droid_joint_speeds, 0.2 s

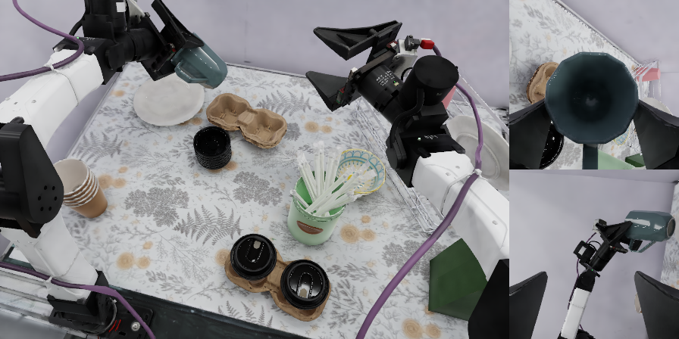R joints 20 101 76 30 -28 90, 452 -18 353, 66 74 8, 9 2 -100, 92. L joints 5 106 92 -17 23 -45, 526 269 240, 83 -32 -46, 18 -63 76, 82. Camera -31 -23 750, 51 13 -85, 24 -97 0

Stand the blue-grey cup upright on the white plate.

[-0.17, -0.15, -0.12, -0.01, -0.18, 0.02, 0.00, 0.06, 0.31, 0.49, -0.46, -0.29, 0.58, 0.54]
